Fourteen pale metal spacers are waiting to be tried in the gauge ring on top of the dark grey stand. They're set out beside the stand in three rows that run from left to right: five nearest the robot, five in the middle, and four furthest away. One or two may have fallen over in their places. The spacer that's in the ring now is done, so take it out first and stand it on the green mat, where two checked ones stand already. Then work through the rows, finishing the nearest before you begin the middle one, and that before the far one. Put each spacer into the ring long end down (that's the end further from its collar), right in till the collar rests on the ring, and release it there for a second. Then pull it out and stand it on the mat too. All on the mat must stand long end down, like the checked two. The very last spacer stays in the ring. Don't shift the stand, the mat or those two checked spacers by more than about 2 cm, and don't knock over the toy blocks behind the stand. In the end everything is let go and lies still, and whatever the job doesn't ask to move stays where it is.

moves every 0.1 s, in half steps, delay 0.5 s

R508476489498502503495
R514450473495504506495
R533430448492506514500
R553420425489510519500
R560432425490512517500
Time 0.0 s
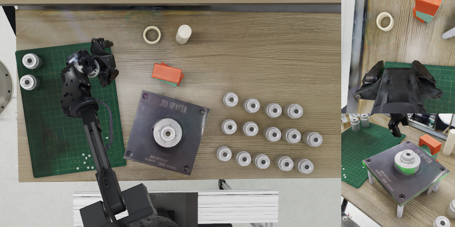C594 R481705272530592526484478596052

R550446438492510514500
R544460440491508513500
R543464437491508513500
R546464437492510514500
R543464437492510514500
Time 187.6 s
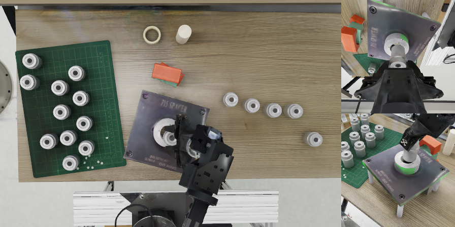C594 R512678231462593501500499600030

hold
hold
R500504500497500500490
R498512499494500501490
R498516499493500500490
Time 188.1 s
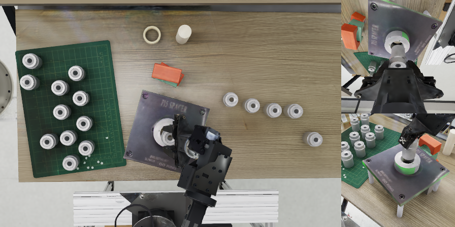C594 R511677231462592502499498600030

R498516499493498500490
R500518500
R503520500
R503520500
R503518500
R502520501
R500520500
R501520498
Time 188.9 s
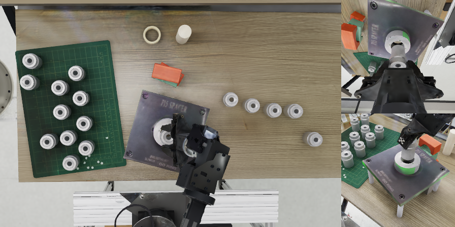C594 R510678231462592502500498600030

R501520498496498502490
R503520500
R501520498
R501520498
R501520498
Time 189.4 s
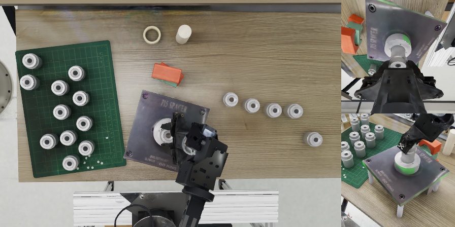C594 R510681232462593502501499600030

R501520498
R501520498
R501518498
R501514498
R501510498
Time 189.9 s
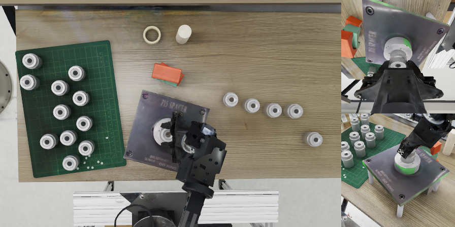C594 R510685232462592501501499600030

R501506498
R501506498
R501506498
R501504498
hold
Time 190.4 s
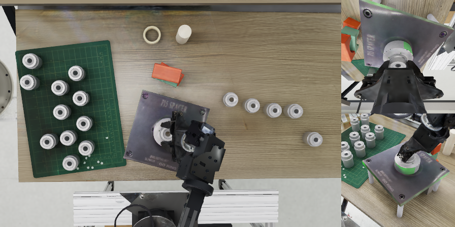C594 R510687232462592501501499600030

hold
R502500501499502502516
R502496501499502502516
R502494501500500500514
R500492503
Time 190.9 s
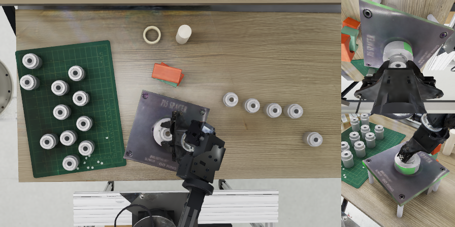C594 R510688232462592501500500600030

R502496501499502487500
R503498500500502476500
R501498498501500471500
R499496502504498471500
R499496502504500471500
R497496500502500470500
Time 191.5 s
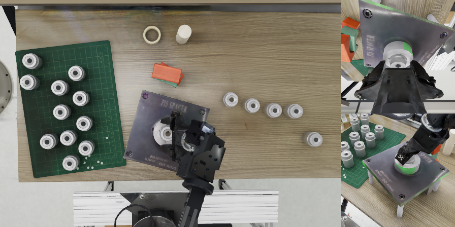C594 R510688232462592500500500600044

R498498499502498470500
R497498500504498471500
R496498499503500482500
R496496499504500495500
R500496500
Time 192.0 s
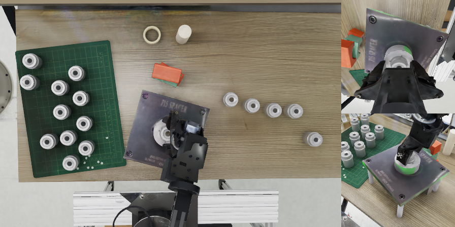C594 R511688232485599500501500600044

R500496500
hold
hold
hold
hold
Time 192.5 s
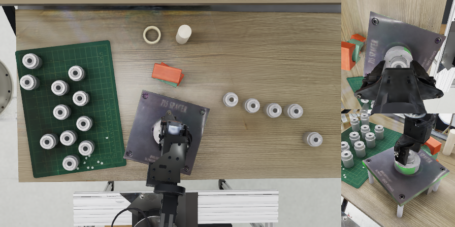C594 R511688232500600500500500600044

hold
hold
R500500500498500499460
R500500500500500500460
R500500500500500500470
R499500502500498500472
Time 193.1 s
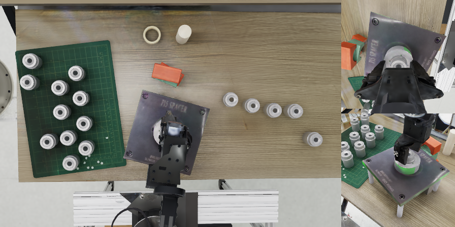C594 R511688232500600501500499600044

R500498500500500500472
R500500500500500500472
R502480507504500501490
R505460511506500502490
R503446510506500502490
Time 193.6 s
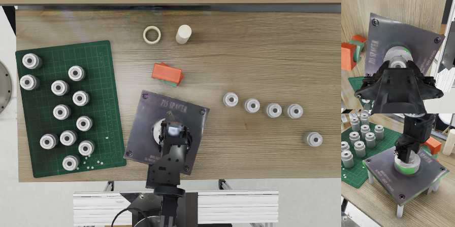C594 R511688232500600501501499600030

R502434507
R491440499
R481448496
R459476485503496500490
R438500480503492500490
R428514472500490500490
R428518470497488500490
R432516475500488500490
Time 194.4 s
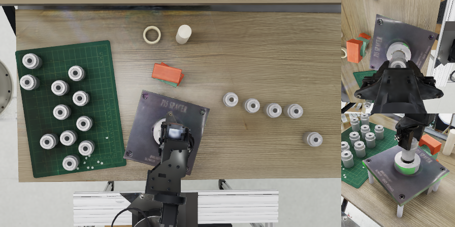C594 R511678232500600501501499600030

R432518475500488500490
R430518474502488501490
R428520472500488500490
R442534478500488500490
R455552484498488499490
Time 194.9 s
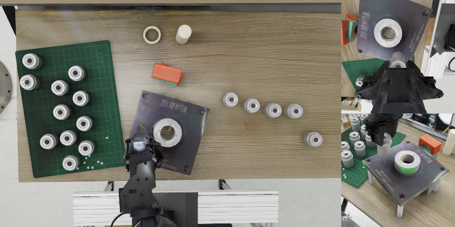C594 R496680226500600499498501600030

R465564487497492498490
R472566487496492499490
R484544491496494499490
R494534495
R496536499
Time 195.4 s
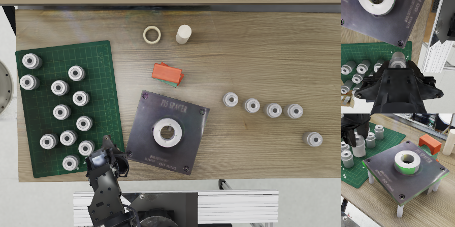C594 R481686221499600502491498600030

R496534499
R498530499
R498522499
R498518499
R497516500
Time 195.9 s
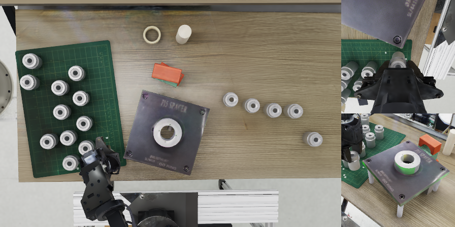C594 R478698219500600500487500599030

R497516500
R497516500
R500516500
R500510500
R498504499
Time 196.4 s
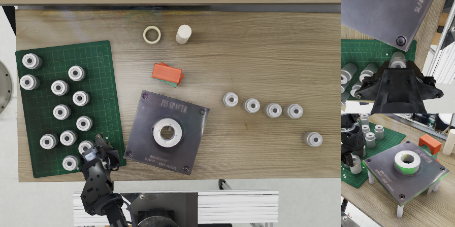C594 R477704220500600501486499599030

hold
hold
hold
hold
hold
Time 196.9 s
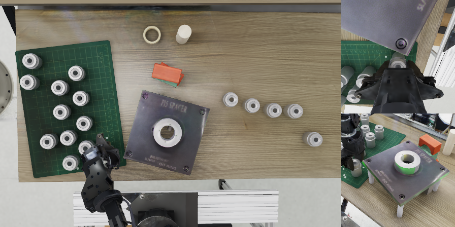C594 R477707219500600501486500599030

R499502502500500500514
R499502502500500500510
R500502500500500500508
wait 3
R499472509504500501500
R497444518509500504500
R511434518506500505500
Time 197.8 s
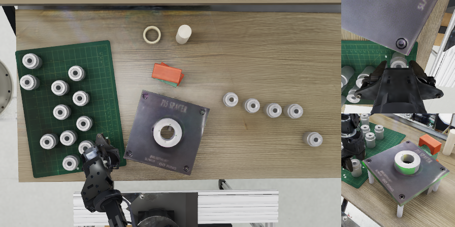C594 R477707219500600501486499599039

R525430523505500504500
R546444526502498504506
R561456532501498506506
R570466534501500506500
R574470534501502506500
R576474531498502506500
R576474531498502506500
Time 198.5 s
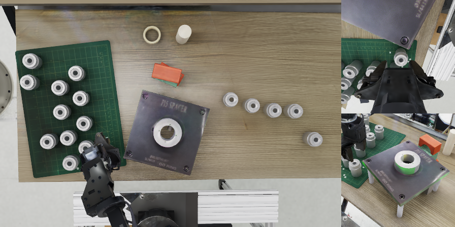C594 R479697222499600501484498599040

R578482529
R577490527498502503500
R578496525495500506500
R578498525495502506500
R581500522496502505500
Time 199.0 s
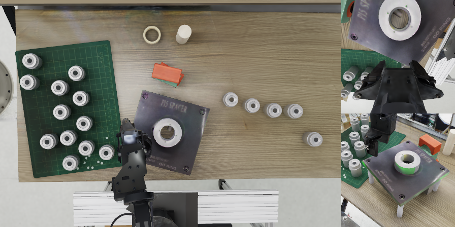C594 R493689229493600501479498598044

R579502521496500505500
R580504519495500506500
R579506518495500506500
R580510516495500506500
R579510513495498506500
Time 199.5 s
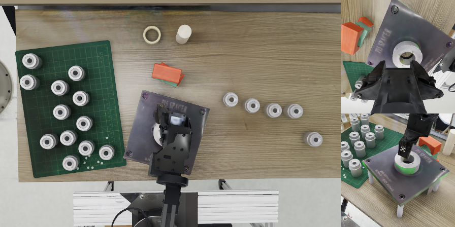C594 R510687236489599500477498597044

R581510512495500506500
R580508509495500506500
R580508506495498506500
R580508506495498506500
R582510503496498505500
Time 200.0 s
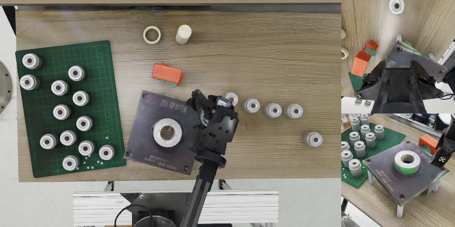C594 R527688242485599497473499596044

R583512499496498505500
R581510495
R582510493
R581510487
R583510481
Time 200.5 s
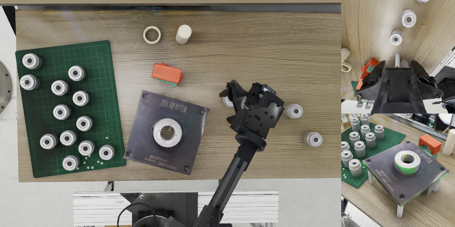C594 R544690246481598494471500596044

R582510476
R582512473
R579510466
R578510461
R574510453
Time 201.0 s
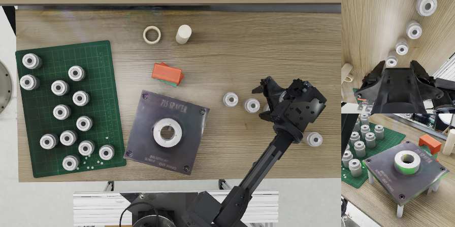C594 R562692247479598494470499595044

R571510448
R565510441
R559508439
R539504454
R531508458
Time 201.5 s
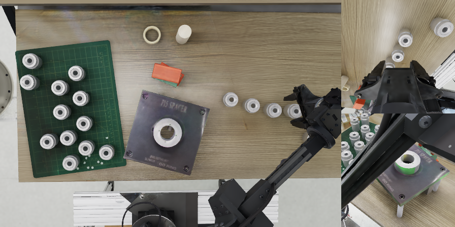C594 R580694243479598494469499595044

R528510458
R526510457
R522508464
R516512475
R509516484
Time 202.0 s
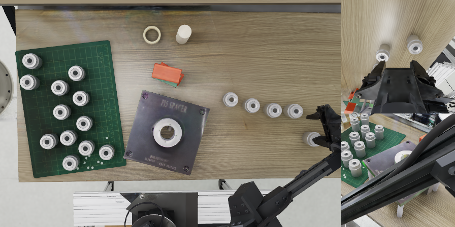C594 R592696233479598494470499595044

R507518488
R507514488
R507514488
R506518485
R506516485
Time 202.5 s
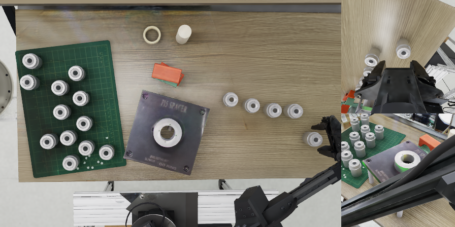C594 R595699228478597494471499596044

R505510486
R504504488
R504502488
R504502488
R504500488
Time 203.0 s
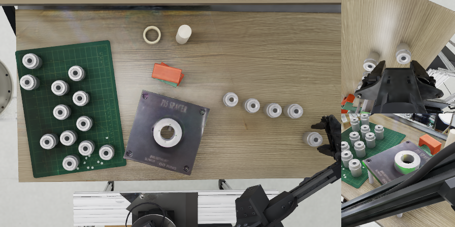C594 R596701228479598495470499596044

R504500488
R504500491
R502498497
hold
hold
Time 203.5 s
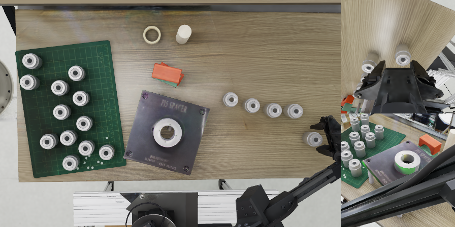C594 R596702227479598494470499595044

hold
R498516496
R497532488
R495530489
R499516494
R501504498499500502460
R498502499499500502460
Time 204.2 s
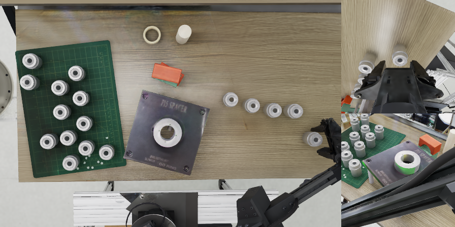C594 R597703226479598494470500595044

R498500499499500502470
R498502499500500503472
R498502499500500503472
R497500500500500500472
R504478508504500495490
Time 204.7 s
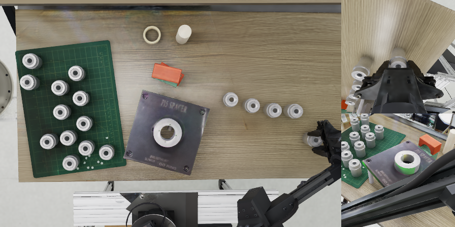C594 R597708225479598494470500595030

R509456514506500492490
R507434518506500492490
R497420518
R475408548
R453402577502502494490
R443426582504504495490
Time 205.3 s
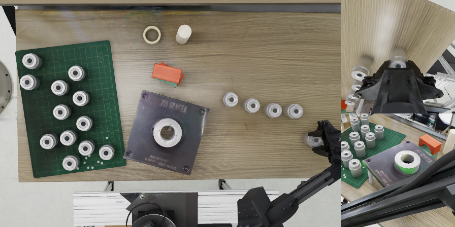C594 R597708225479598494470500595030

R435452582506500495490
R433468565504502498490
R435466554504506498490
R431468546504506498490
R427466543505504496490
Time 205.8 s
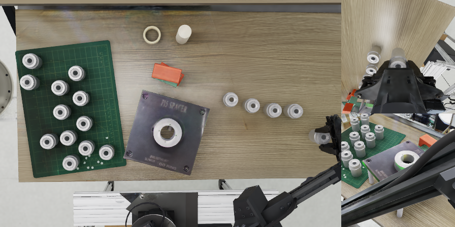C594 R593693231479598493474501596030

R422464535505504496490
R422464532507504498490
R421464524507506498490
R420466518507506498490
R419466510505504496490
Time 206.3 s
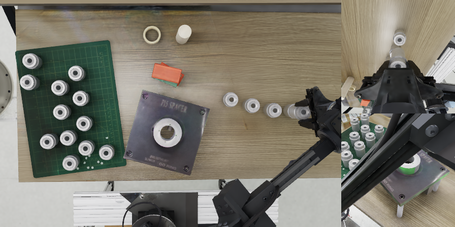C594 R579688243479598494479501598030

R418464507507504498490
R420464501507506498490
R420466498507506498490
R420466491507506498490
R421468489507506498490
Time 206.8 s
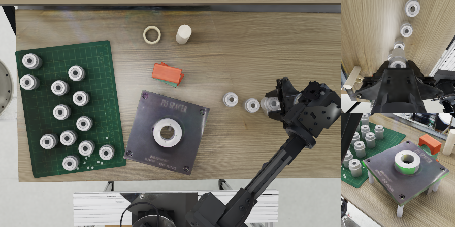C594 R562684247478597496485501599030

R423468486507506498490
R423468483507506498490
R423468481508506499490
R424470479508504499490
R423474476508504499490
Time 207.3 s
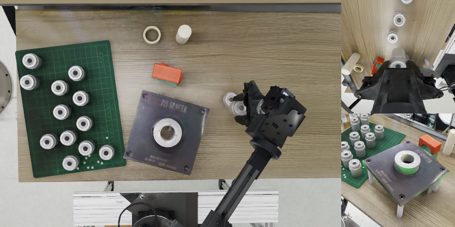C594 R544680245478597497491501600030

R427476474507506498490
R451482486506502499490
R458484489507500500490
R459490485
R456486485506500499490
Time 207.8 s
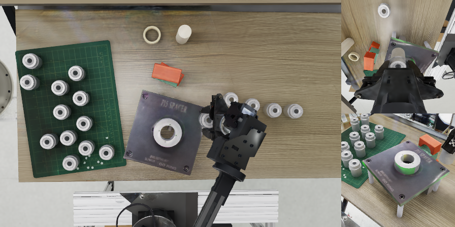C594 R528675239478598499498500600030

R464488488506500499490
R471496492507500500490
R478502496507500500490
R480502497
R482502497
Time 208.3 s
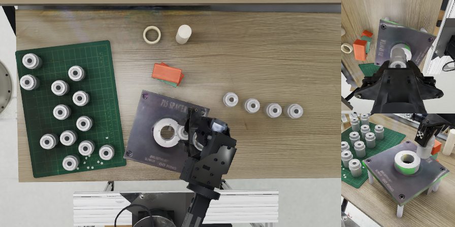C594 R517674234478598500500500600030

R482500497
R487502501
R490502503
R493500502
R493494502
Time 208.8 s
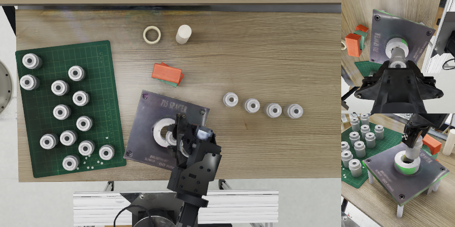C594 R513676231478598500500500600030

R492492504
R492492504
R492492504
R492492504
R495494504
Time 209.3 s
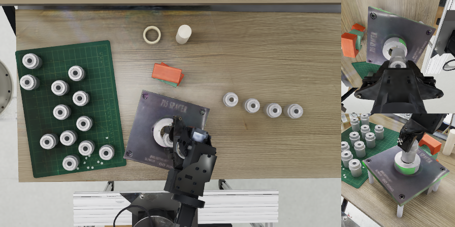C594 R512678230478598500500501600030

R499496502
hold
hold
hold
hold
R498506499497500500490
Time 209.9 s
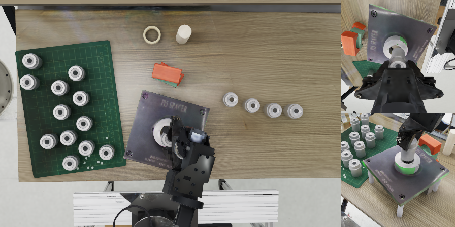C594 R511678230478598501500499600030

R497512500494500501490
R496516499493498500490
R497520498493498500490
R500522497493498500490
R502522497
R502522497
R501522498
R501522498
R500518497
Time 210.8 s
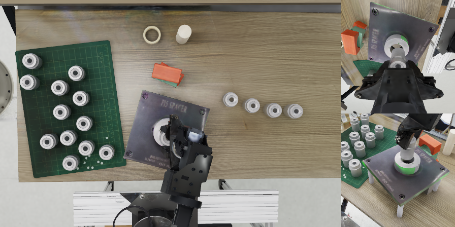C594 R510678231478598501500498600030

R501518496
R501520496
R501518496
R500518497
R500522497
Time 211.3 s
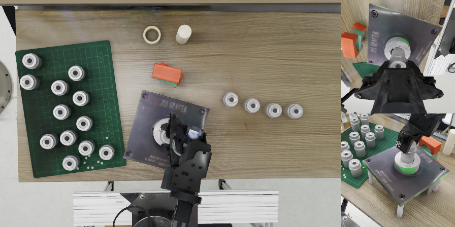C594 R510681232479598502501499600030

R501520496
R501518496
R500520497
R500518497
R500518497
